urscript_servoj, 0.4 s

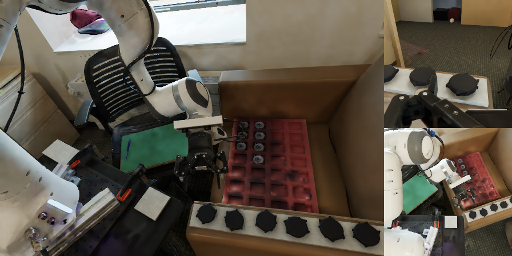R joints -4 58 -18 -113 -38 104 -20, 237 -322 -2, -84 -50 -21, -51 86 0, 88. Camera 21 -546 545, 52 48 -71, 52 -83 -19
servoj([-0.0646, 1.0051, -0.3099, -1.9722, -0.6648, 1.8130, -0.3545])
rq_move(0)

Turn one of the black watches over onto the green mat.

servoj([-0.0719, 1.0167, -0.3151, -1.9771, -0.6733, 1.8347, -0.3474])
rq_move(26)
